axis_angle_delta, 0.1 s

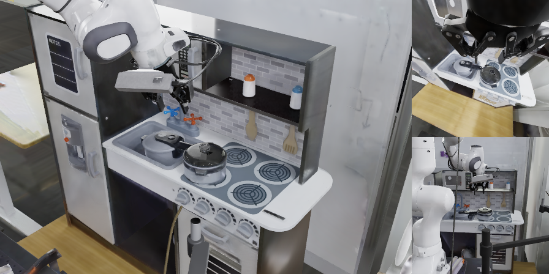R 571 -189 227, 36 -1 -93, 28 -95 12, 62. Camera -218 -887 778, 68 52 -52, 60 -80 0

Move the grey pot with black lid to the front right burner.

position: -2.2 -2.1 -2.9; rotation: -0.35 0.17 0.92 6.0; gripper: 6.2
